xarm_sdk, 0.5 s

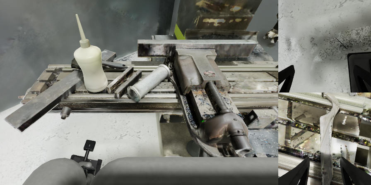R 417 -607 47, 62 19 -76, 28 -96 -1, 46. L 279 308 -360, 47 16 -87, -9 -97 -23, 89. Base. Camera 63 61 362, 69 0 -72, 0 -100 1
right.set_servo_cartesian([416.7, -607.4, 47.3, -179.3, -40.4, 16.0])
right.set_gripper_position(435)
left.set_servo_cartesian([279.4, 308.4, -359.6, -165.0, -26.0, -12.3])
left.set_gripper_position(844)
base.move(0.0, 0.0, 0.0)

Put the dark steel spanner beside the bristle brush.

right.set_servo_cartesian([423.4, -606.3, 37.1, -179.2, -40.1, 15.9])
right.set_gripper_position(434)
left.set_servo_cartesian([279.3, 308.4, -359.8, -165.0, -26.0, -12.3])
